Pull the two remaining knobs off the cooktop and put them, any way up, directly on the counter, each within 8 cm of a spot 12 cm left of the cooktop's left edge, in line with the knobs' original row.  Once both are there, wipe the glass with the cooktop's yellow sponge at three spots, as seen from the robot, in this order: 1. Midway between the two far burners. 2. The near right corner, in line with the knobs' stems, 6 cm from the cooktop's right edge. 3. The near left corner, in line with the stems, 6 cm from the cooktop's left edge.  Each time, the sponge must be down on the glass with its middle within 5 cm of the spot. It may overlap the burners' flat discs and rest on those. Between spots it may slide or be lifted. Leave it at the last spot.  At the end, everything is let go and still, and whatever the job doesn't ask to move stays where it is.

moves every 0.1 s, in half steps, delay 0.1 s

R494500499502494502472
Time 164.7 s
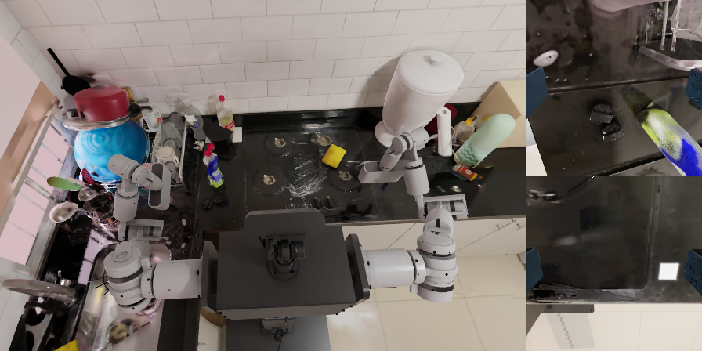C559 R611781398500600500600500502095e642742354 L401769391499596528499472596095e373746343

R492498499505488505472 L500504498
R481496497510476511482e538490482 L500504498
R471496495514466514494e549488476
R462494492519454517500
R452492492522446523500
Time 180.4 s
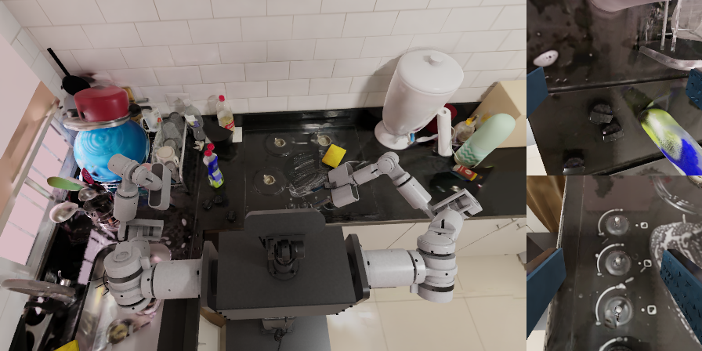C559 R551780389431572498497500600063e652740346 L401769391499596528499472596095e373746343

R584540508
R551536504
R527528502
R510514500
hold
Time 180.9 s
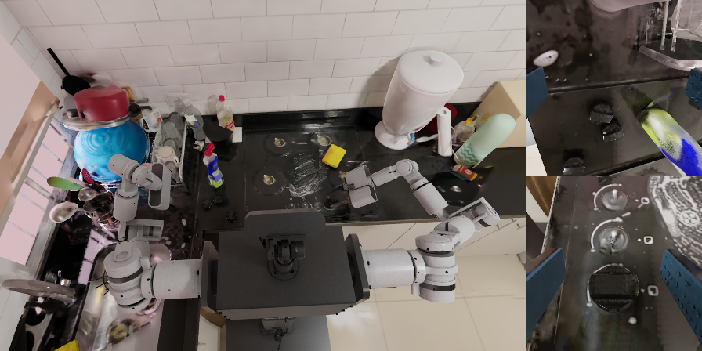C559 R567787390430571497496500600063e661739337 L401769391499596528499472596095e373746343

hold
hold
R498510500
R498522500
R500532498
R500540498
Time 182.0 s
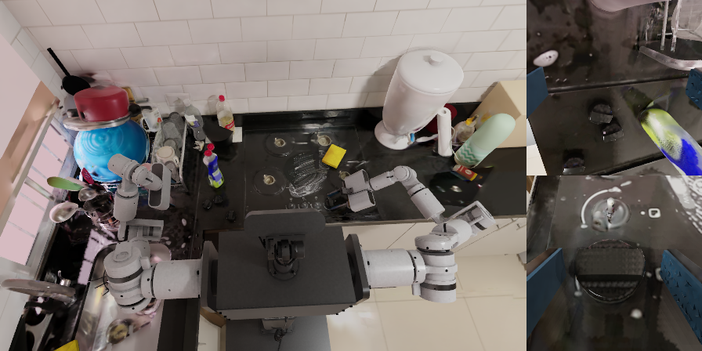C559 R568797391430571498497501600063e660743335 L401769391499596528499472596095e373746343

hold
R496500499500500500465
R493500497500500500465
R498500498500500500476
R500500500500500500487
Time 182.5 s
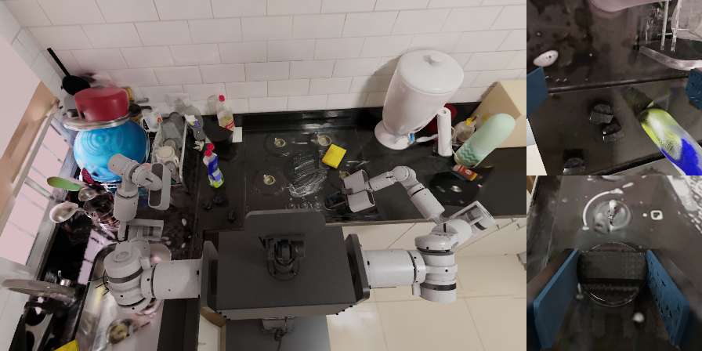C559 R568797391430571497497500600042e660743335 L401769391499596528499472596095e373746343

R500488500500500500487
R500474500500500500487
R498458500
R496444501
R476452502
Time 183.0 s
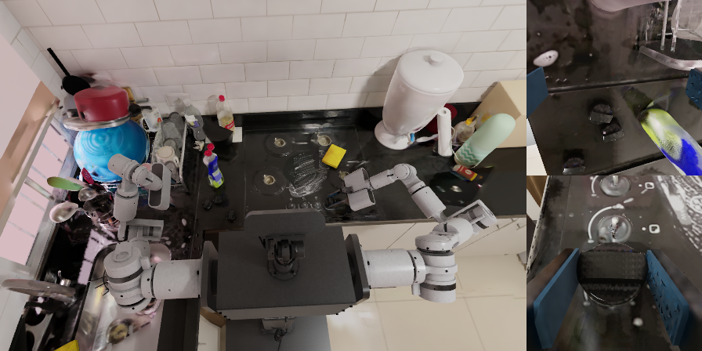C559 R566791390430571497497501600042e660741337 L401769391499596528499472596095e373746343

R456460503500504500490
R420478505500506500490
R394498507500506500490
R375502506502506502490
R367500508502508502490
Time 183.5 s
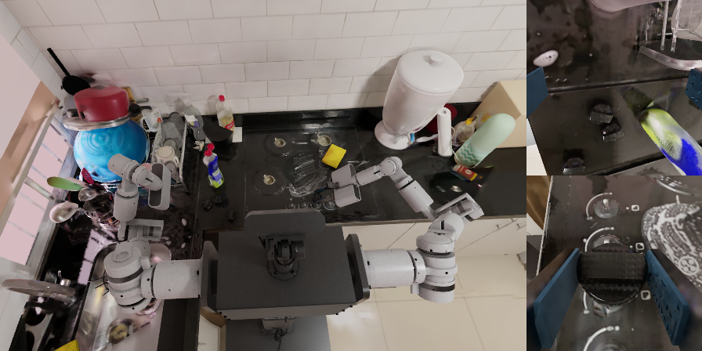C559 R551785392430571500501502600042e653742343 L401769391499596528499472596095e373746343

R365500506500506500490
R365500506500506500490
R365500506502506500490
R365500506502508500490e379520518
R365498504500508502490e376516510
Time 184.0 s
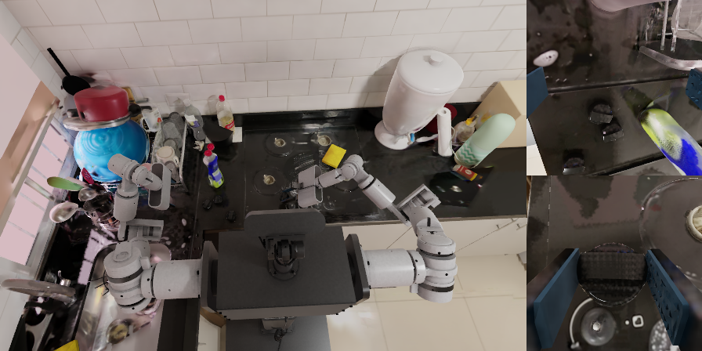C559 R512786394431572506510501600042e623749354 L401769391499596528499472596095e373746343

R367498504500506502490
R363498506500508502490
R365500506500508500490
R367504504500508500490
R371508505500508500490
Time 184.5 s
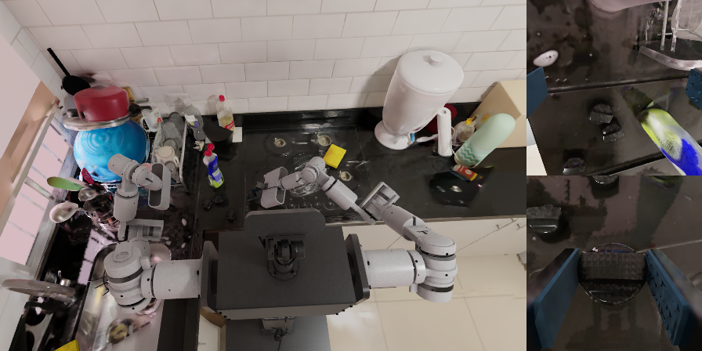C559 R476787397431572512518501598042e591748355 L401769391499596528499472596095e373746343

R391524504
R414534504
R444526503
R470518503
R486508502
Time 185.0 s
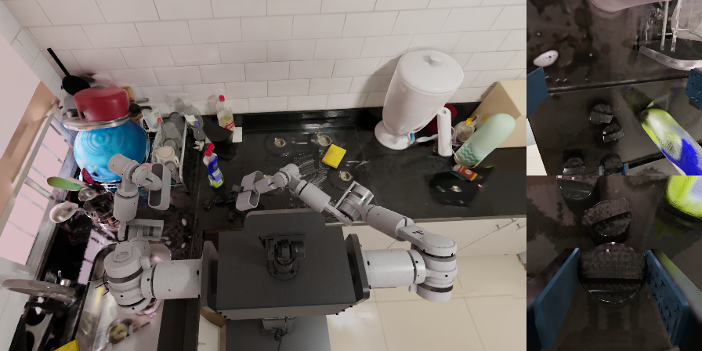C559 R454795398432572514521501598042e569741352 L401769391499596528499472596095e373746343

hold
hold
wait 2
R500508498
R502516498
R502526498
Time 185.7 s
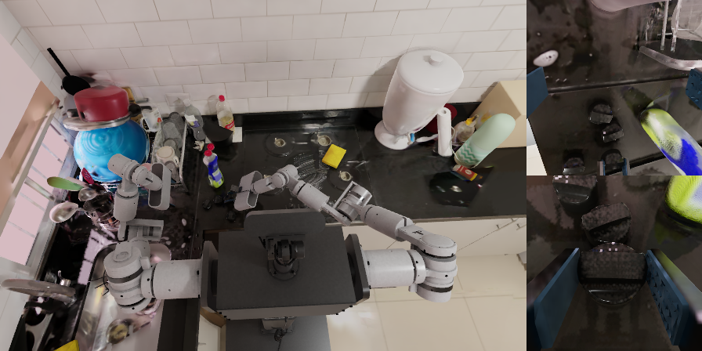C559 R453795398432572514521500598042e567740351 L401769391499596528499472596095e373746343

R500534498
R500528498
R500518498
R502508500
R500502500
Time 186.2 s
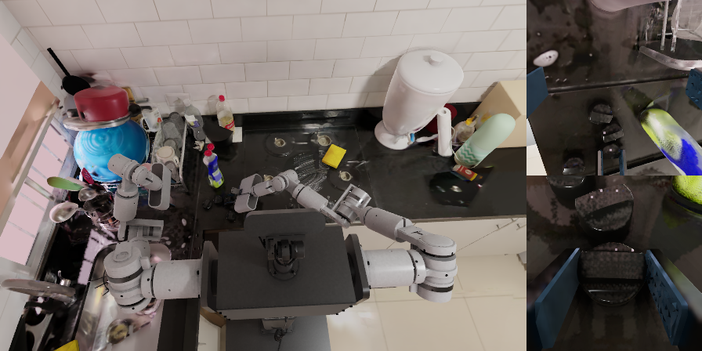C559 R452801399431571514521501598041e566742350 L401769391499596528499472596095e373746343

hold
Re507498507
Re507498507
hold
hold
hold
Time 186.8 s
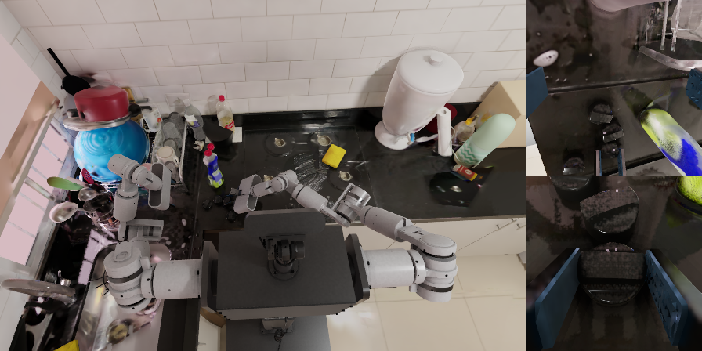C559 R451801398431571514521501598041e566741350 L401769391499596528499472596095e373746343

hold
R500500500500500500520
R500500500500500500520
R500500500500500500512
hold
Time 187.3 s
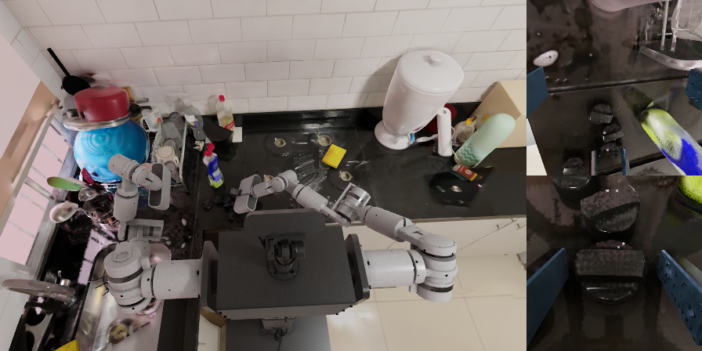C559 R451801398431571514520501598060e566741350 L401769391499596528499472596095e373746343

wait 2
R504486499
R508474499
R522450498
R534426498
R557428511502508500500
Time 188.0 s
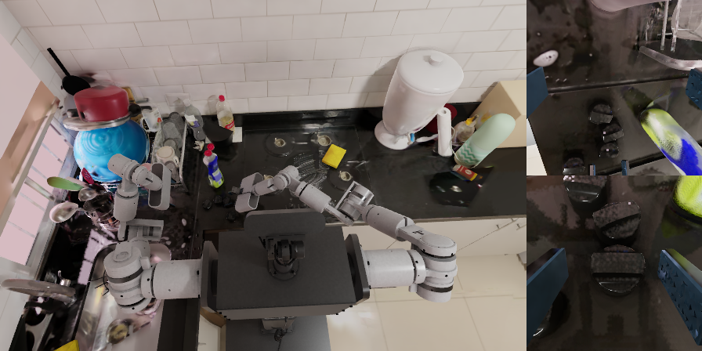C559 R454793396431571513520502598060e571742352 L401769391499596528499472596095e373746343

R577442522502516500500
R584462531502534500500
R592486540500552498500e561520504
R598490541502552498500e557520499
R611492546502550498500
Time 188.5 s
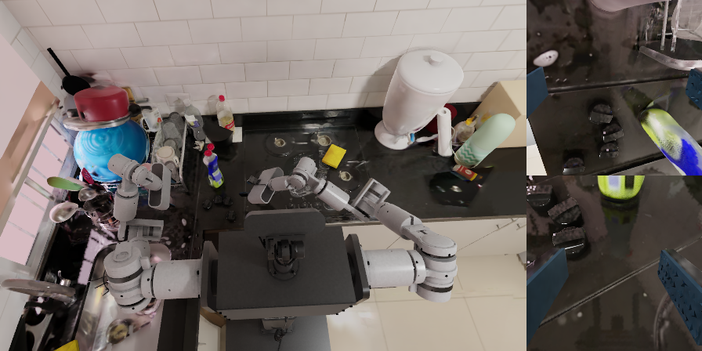C559 R476781404439571534550502586060e587746356 L401769391499596528499472596095e373746343

R611494548500550500500
R611494548500550498500
R611494546500550498500
R611492546500550498500
R611492544500550498500
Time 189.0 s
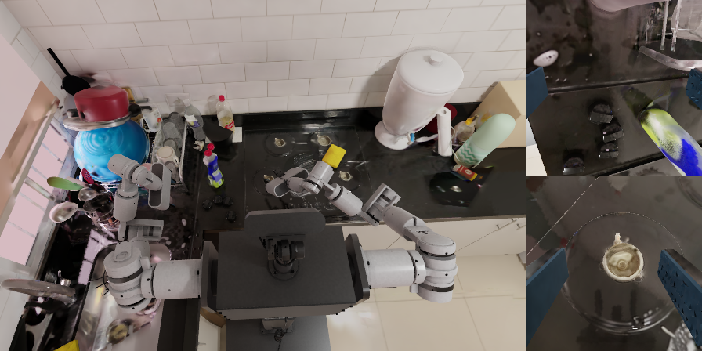C559 R503779416460572556582502557060e595751354 L401769391499596528499472596095e373746343

R611492544500552498500
R613492544500552498500
R611490544500550500500
R611490544500550500500
R609490545500552498500e501480520
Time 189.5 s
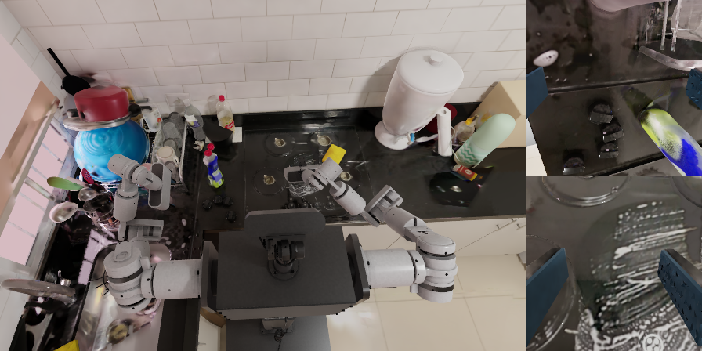C559 R537777429495573568600502506060e597751354 L401769391499596528499472596095e373746343

R611490544500552498500e500476524
R610488543500550498500
R602492540498550500500
R593492537500550500500
R573506535500532498500
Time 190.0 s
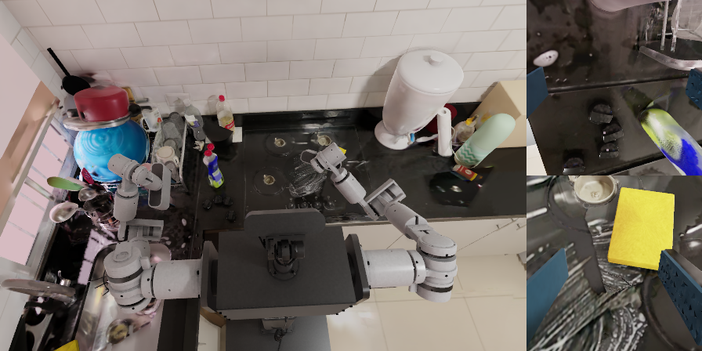C559 R567775441529574561590500457060e596746359 L401769391499596528499472596095e373746343

R553522536500512498500
R533526529
R517522519
R506512509
hold
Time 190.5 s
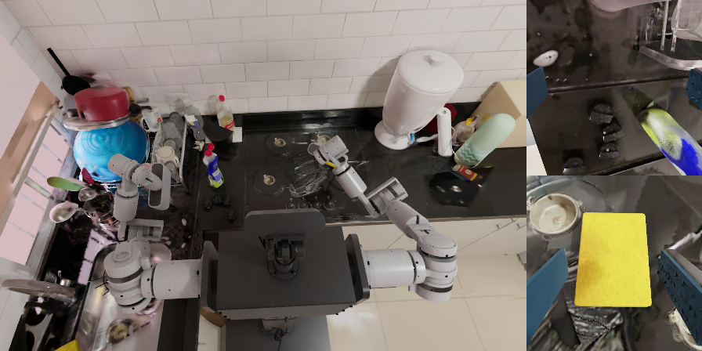C559 R577779448536573558585499447060e597744361 L401769391499596528499472596095e373746343

hold
hold
R505510507500502500534
R508520513500502500534
R516540524500500500523
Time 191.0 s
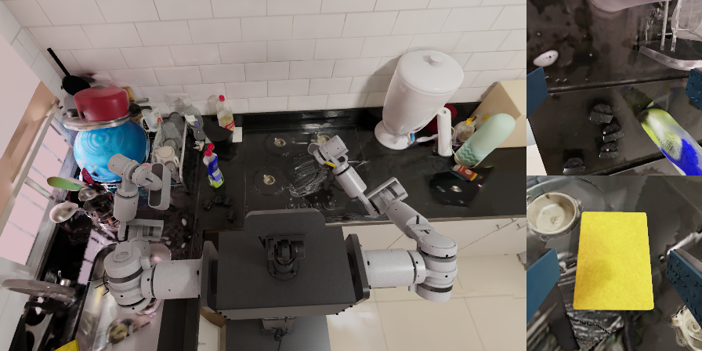C559 R578781450537573558585500447077e597744361 L401769391499596528499472596095e373746343

R522556535500502500510
R519556527
R513550520
R511538514
R508528509
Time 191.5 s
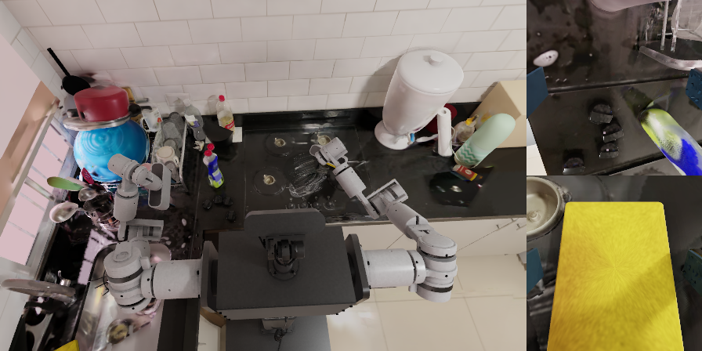C559 R582795456537573557584500446094e597745360 L401769391499596528499472596095e373746343

R503514504
hold
hold
hold
hold
R500500500500500500464
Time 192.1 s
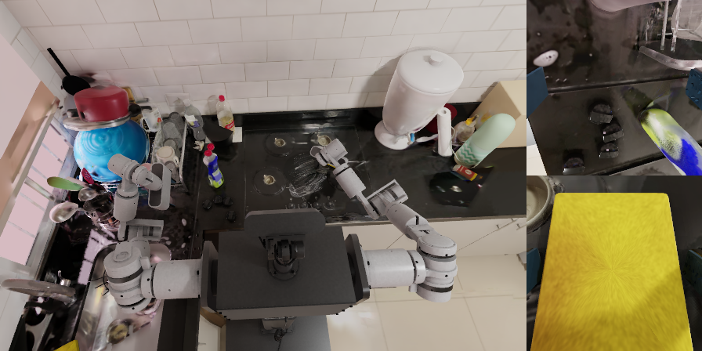C559 R583797457537573557584499446094e597746359 L401769391499596528499472596095e373746343

R500500500500500500464
R500500500500500500475
R500500500500500500488
R500500500500500500490
R500500500500500500490
R500500500500500500490
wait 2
R500490500
R500478500
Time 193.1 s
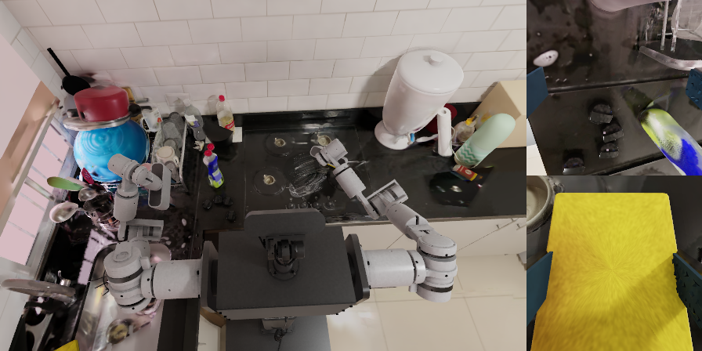C559 R583797457537573557584499446069e597746359 L401769391499596528499472596095e373746343

R496456503
R494438503
R483450509500488502490
R472470513500478500490
R451488522500466500490
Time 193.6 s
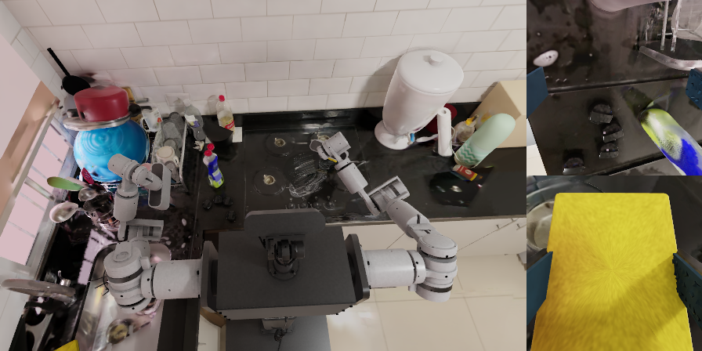C559 R580785458533573559587500451070e598742362 L401769391499596528499472596095e373746343

R432498530500452500490
R422498533500446500490
R419500536500446500490
R426502532500446502490
R438504527498444502490
